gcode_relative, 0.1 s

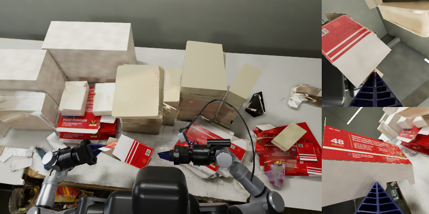R 254 3 302, 6 100 -8, 60 -10 -80, 0. L 292 235 276, 24 -91 34, 81 38 44, 2. Camera 9 -31 1242, 45 2 -89, 3 -100 0

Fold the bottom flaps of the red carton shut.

T1 G91 G1 X-0.3 Y8.5 Z4.9 A-0.1 B0.1 C-0.1 S0.0
T2 G91 G1 X0.0 Y0.0 Z0.0 A0.0 B0.0 C0.0 S0.0
